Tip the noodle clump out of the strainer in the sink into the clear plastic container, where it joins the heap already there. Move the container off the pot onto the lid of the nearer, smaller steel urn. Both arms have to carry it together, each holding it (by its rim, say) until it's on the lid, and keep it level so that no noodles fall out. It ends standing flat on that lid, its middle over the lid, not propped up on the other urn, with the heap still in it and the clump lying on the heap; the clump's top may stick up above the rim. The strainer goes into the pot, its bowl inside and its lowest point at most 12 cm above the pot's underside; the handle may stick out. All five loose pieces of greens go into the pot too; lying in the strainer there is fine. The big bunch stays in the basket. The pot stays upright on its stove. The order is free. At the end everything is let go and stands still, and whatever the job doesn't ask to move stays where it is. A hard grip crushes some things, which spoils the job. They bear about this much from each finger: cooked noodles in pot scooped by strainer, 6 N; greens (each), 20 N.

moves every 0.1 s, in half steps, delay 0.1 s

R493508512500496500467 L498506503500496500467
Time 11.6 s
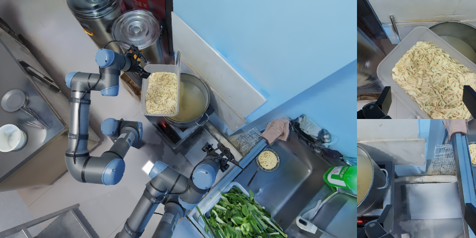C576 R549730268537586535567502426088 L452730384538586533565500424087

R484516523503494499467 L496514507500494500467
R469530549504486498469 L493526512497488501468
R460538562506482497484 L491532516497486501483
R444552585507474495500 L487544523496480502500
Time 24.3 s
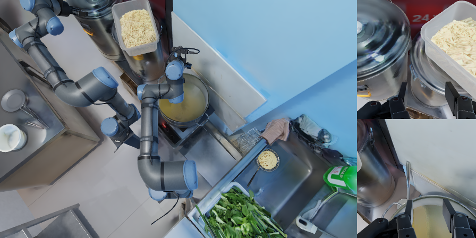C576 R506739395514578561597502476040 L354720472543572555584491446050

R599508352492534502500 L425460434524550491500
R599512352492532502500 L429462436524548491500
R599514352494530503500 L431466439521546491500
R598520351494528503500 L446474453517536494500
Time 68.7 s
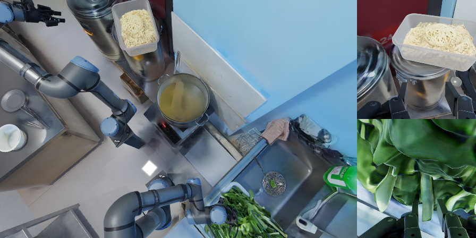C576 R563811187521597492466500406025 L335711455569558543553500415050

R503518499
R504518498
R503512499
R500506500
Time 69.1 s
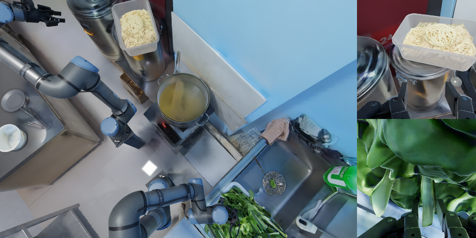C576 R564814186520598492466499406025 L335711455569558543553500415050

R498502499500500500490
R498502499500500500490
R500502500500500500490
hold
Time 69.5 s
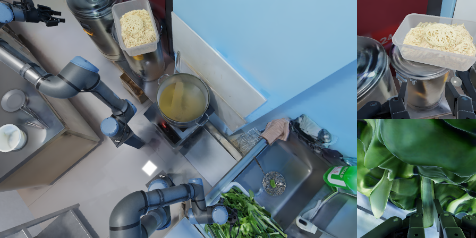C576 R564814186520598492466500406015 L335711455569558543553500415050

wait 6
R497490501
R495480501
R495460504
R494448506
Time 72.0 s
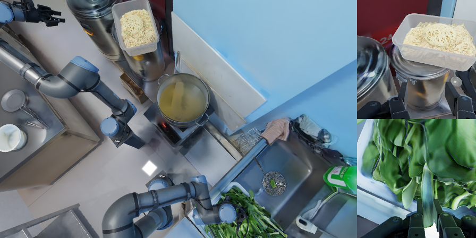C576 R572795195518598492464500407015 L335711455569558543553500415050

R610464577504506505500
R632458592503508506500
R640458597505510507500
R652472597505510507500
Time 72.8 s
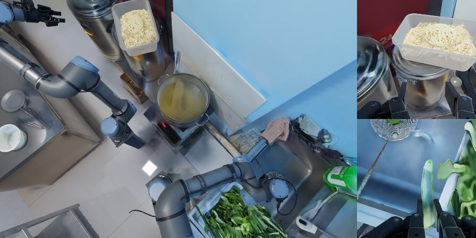C576 R625788225509599496453501412015 L335711455569558543553500415050

R665586526504512509500
R657608508505510507500
R654616501505510507500
R640628493503508506500
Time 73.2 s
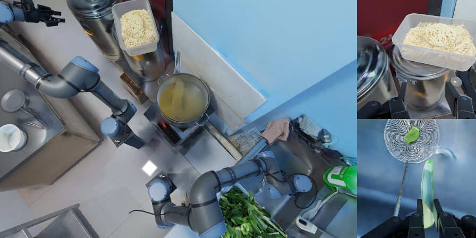C576 R654806228504600498447501415015 L335711455569558543553500415050

R633634494503508506500
R606648492503506506500
R590656492502506504500
R562658492
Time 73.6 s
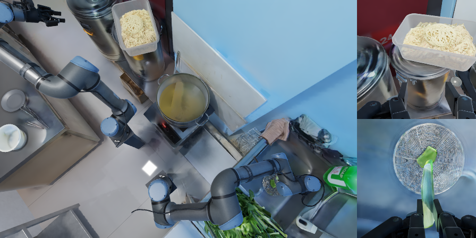C576 R675832227501600500444500417015 L335711455569558543553500415050

R548654493502504501500
R525634493
R516614493
R507578495
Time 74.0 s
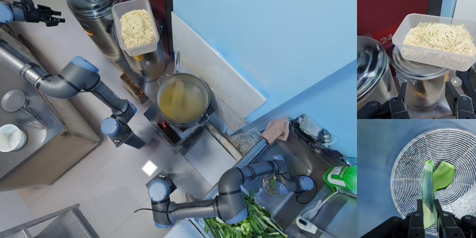C576 R682856226500600500442500418015 L335711455569558543553500415050

R505558496
R502528497
R501514498
hold
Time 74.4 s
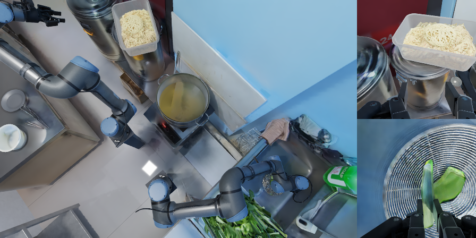C576 R683863226500600500442501418015 L335711455569558543553500415050

hold
R499502497
R499502497
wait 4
R500500500500500500516
R500500500500500500516
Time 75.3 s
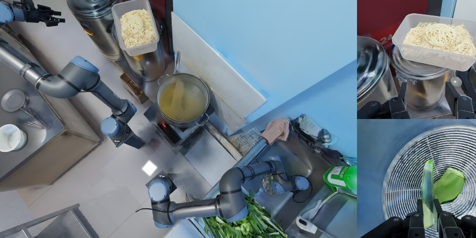C576 R683863226500600500442501418016 L335711455569558543553500415050

R500500500500500500516
hold
hold
hold
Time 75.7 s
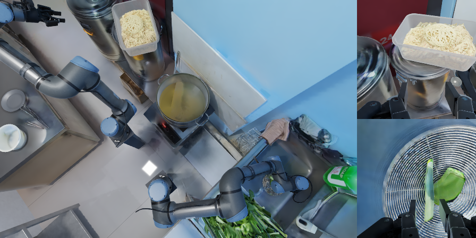C576 R683863226500600500442501418031 L335711455569558543553500415050

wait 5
R497484501
R496466502
R491422504
R492388507
R474350508498498499500
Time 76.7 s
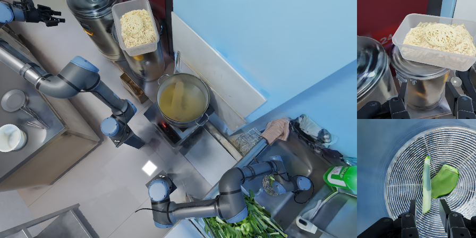C576 R681853226500600500442500418031 L335711455569558543553500415050

R463334509
R433326508496498495500
R418332506495500493500
R389346508493498492500
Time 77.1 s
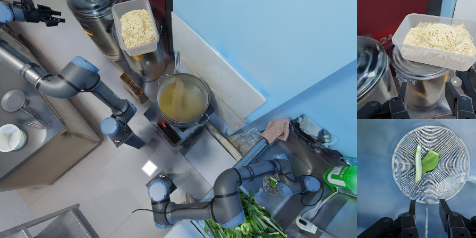C576 R670824227501600498443499418031 L335711455569558543553500415050

R379354506493498492500
R356368505493496489500
R349374501491498488500
R340390489491496488500
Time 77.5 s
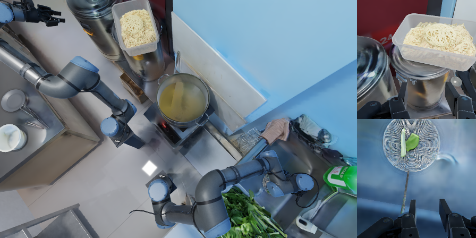C576 R646800227507600494445499417031 L335711455569558543553500415050

R338400476493498489500
R335418453493498489500
R336430440493498489500
R341454420492498491500
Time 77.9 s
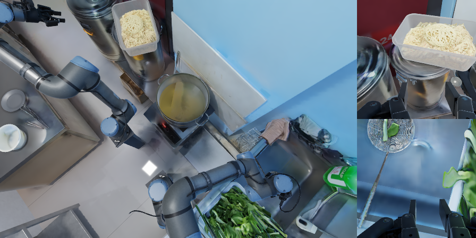C576 R616784220514598489445498416031 L335711455569558543553500415050

R343470407493496492500
R350488393495498493500
R355496387495498493500
R357502383495500493500
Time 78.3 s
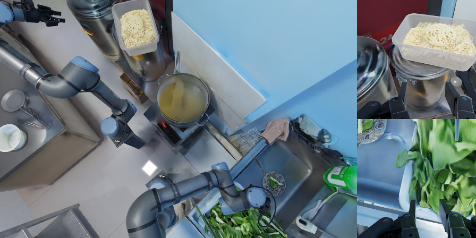C576 R588781202518597485447497415031 L335711455569558543553500415050

R359502384494498494500
R366504388496498495500
R375508393496498495500
R412532417
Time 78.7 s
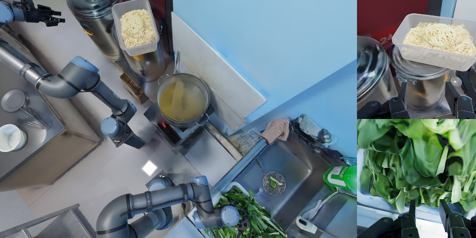C576 R563782181521596483448496415031 L335711455569558543553500415050

R445550436498500496500
R487572462
R504582472
R515570486
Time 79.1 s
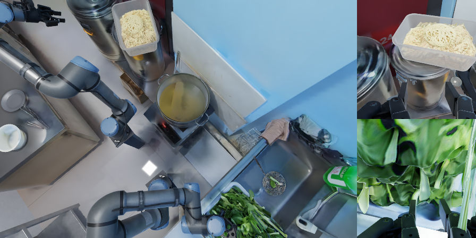C576 R558793172523596481448496415031 L335711455569558543553500415050

R510550490
R505522496
R501510498
hold
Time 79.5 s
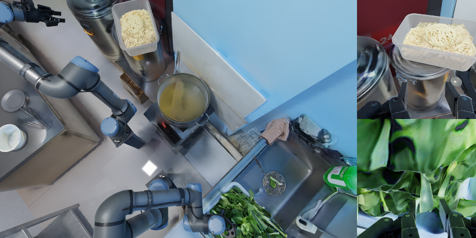C576 R559800171523596481448496415031 L335711455569558543553500415050

hold
R501508498
R503516499500502500500
R504522498
R505522496499504502500
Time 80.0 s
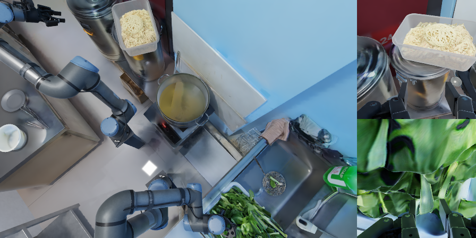C576 R559802171522596481447496415031 L335711455569558543553500415050

R505520496
R505518496
R501510498
R501504498
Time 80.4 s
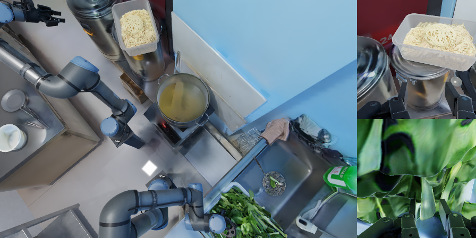C576 R560805170522596481446495416031 L335711455569558543553500415050

R498500499500500500488
R500500500501500498488
R500500500501500498489
hold
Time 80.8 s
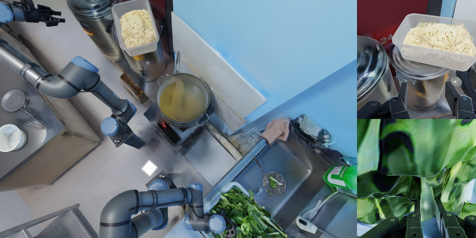C576 R560805170522596481446496416020 L335711455569558543553500415050

hold
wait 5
R499488502
R495478504
R493460508
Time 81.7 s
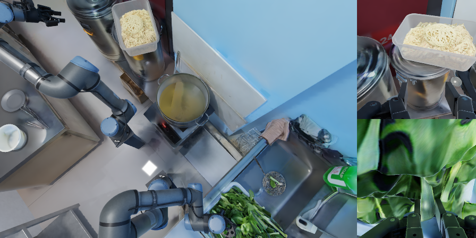C576 R560804170522596481446496416020 L335711455569558543553500415050

R493450512
R500440516
R507438520
R511452518
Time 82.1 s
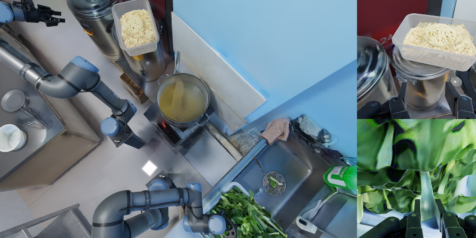C576 R559794173522596481446496416020 L335711455569558543553500415050

R510464515
R505484507
R504492505
hold
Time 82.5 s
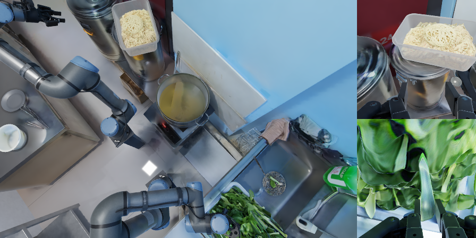C576 R560790175522596481446496416020 L335711455569558543553500415050

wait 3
R512498511
R523496520501500503500
R547492543
R564490558504500505500
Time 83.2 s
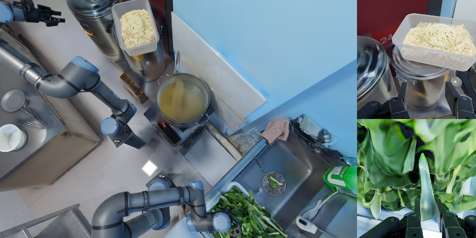C576 R564789178521596482446496416020 L335711455569558543553500415050

R592486585504500505500
R608482597506502506500
R625480616505502507500
R632478620507502508500
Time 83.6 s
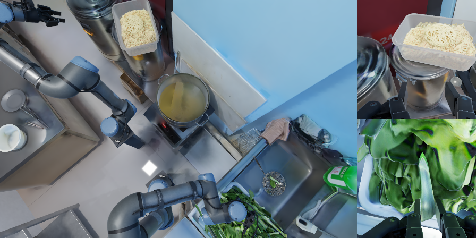C576 R583785195518597484445497416020 L335711455569558543553500415050

R640484622507500508500
R644490618508502507500
R653514602508502509500
R660532590508502509500
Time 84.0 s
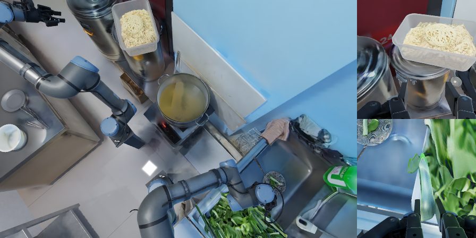C576 R610783216514598489445498417020 L335711455569558543553500415050

R664566560507502511500
R664584539508502509500
R658610506510502510500
R653620491510502510500
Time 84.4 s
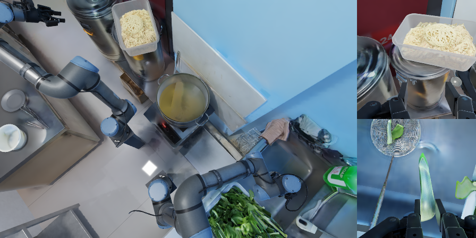C576 R640797225507600494444499417020 L335711455569558543553500415050

R640636477508502509500
R630640478507502508500
R607652479505500507500
R590660480503500506500
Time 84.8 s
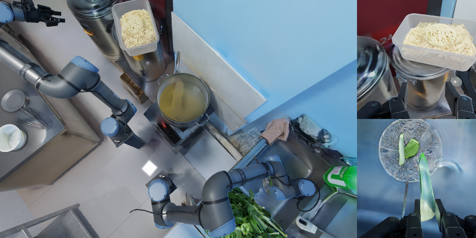C576 R665822221502600499443500418021 L335711455569558543553500415050

R562662485
R547660486503502502500
R526638492
R517620491
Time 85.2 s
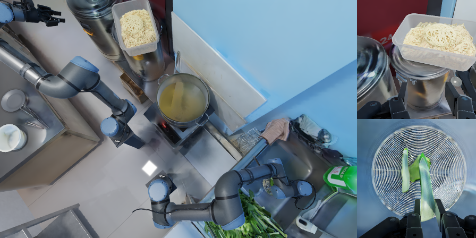C576 R674850219500600500443500418021 L335711455569558543553500415050

R507582495
R505562496
R501528498
R499514497
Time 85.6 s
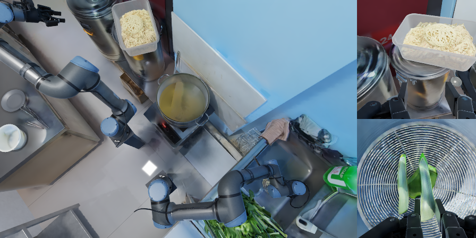C576 R675862219500600500443500418021 L335711455569558543553500415050

hold
hold
R499502497500500500510
R500502500500500500510
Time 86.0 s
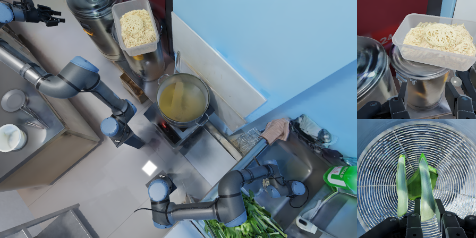C576 R675862218500600500443500418021 L335711455569558543553500415050

R500502500500500500510
hold
hold
hold
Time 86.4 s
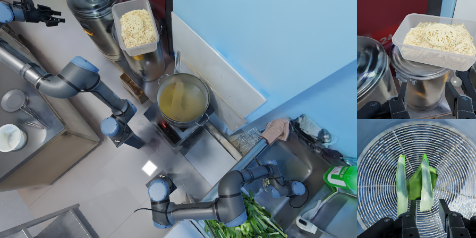C576 R675863218500600500443500418030 L335711455569558543553500415050

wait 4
R497482501
R497464501
R492420502
R492388507
R476350509
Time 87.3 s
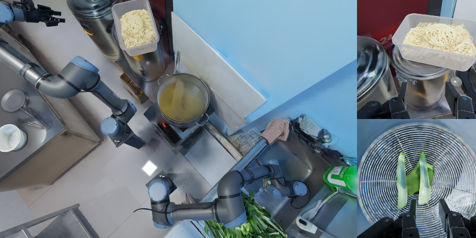C576 R674852218500600500443500418030 L335711455569558543553500415050

R464336514499502497500
R438326515497504494494
R423330518496506491494
R396340521496510491494
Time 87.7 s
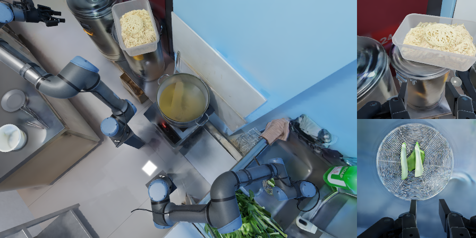C576 R664823221502600499441500419024 L335711455569558543553500415050

R383350523497512489500
R362364520495514488500
R354372517495512485500
R345388496495512485500
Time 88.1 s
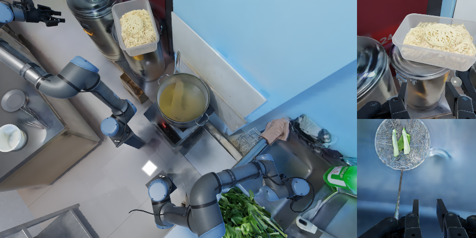C576 R640798224509600496435503424024 L335711455569558543553500415050

R340402477495512485500
R338426444496512486500
R339444428495512488500
R349472401497510489500
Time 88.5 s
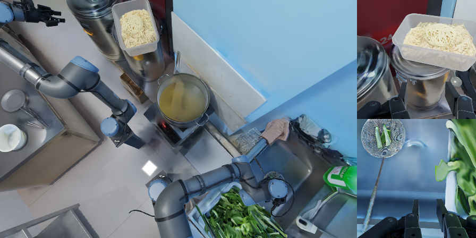C576 R611784216516598492430506429024 L335711455569558543553500415050

R354486388496510491500
R362502374498508492500
R365504374497506494500
R368508373497506494500
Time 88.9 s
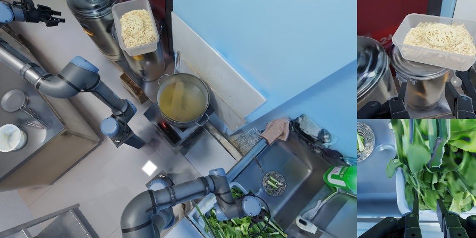C576 R585783195521597489426508433024 L335711455569558543553500415050

R367508375498506492500
R375510380498506492500
R381514385497506494500
R419532412498504496500
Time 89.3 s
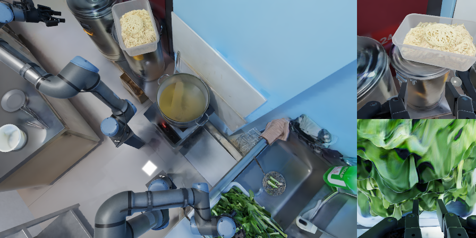C576 R562785173524596486424510436024 L335711455569558543553500415050

R448552433
R491574463
R509584477
R518570489
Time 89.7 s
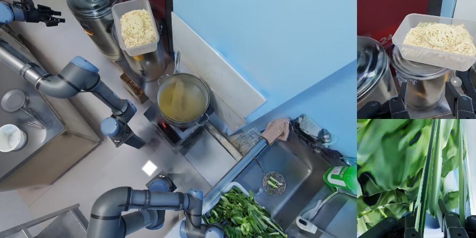C576 R557797163525596486424510436024 L335711455569558543553500415050

R511550493
R505522496
R501510498
hold
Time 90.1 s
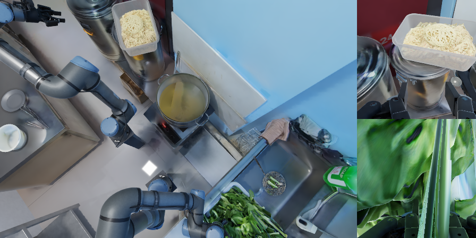C576 R559803162525596486424510436024 L335711455569558543553500415050

hold
R502506501499502497500
R503514499
R505520499
R504520498
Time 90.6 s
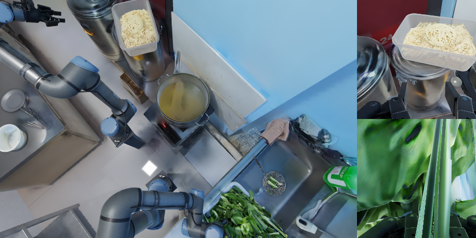C576 R559805162526595485423511437024 L335711455569558543553500415050

R504520498
R504518498
R504512498
R501504498
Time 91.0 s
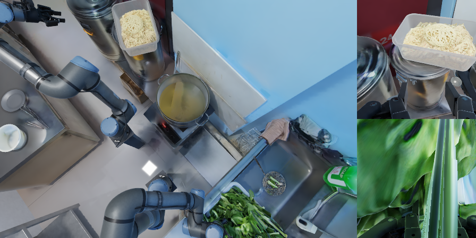C576 R560808162526595485423511437024 L335711455569558543553500415050

R498500499500500500488
R500500500500500500488
R500500500500500500489
hold
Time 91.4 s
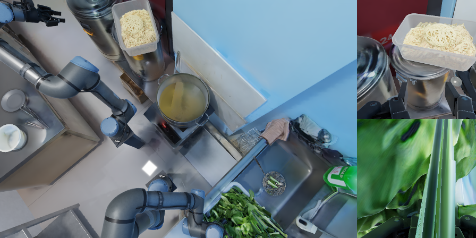C576 R560808162526596485423511437012 L335711455569558543553500415050

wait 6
R497490501
R494480503
R492460507
R490448510
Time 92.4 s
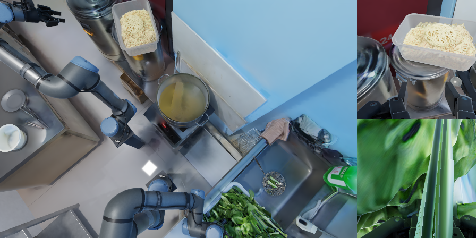C576 R559805163526596485423511437012 L335711455569558543553500415050

R496438514
R502438517
R507452516
R506464513
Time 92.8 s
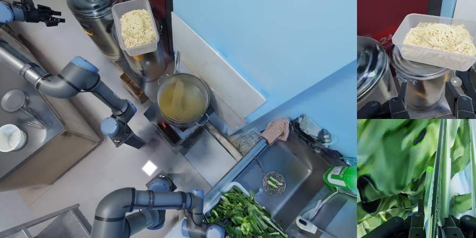C576 R559794166526596486423511437012 L335711455569558543553500415050

R503484506
R501490503
hold
hold
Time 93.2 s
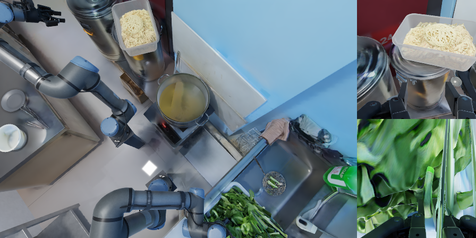C576 R560792166526595485423511437012 L335711455569558543553500415050

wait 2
R508498509
R520496521501498503500
R542492543
R557490558501496505500
R581484584501494505500
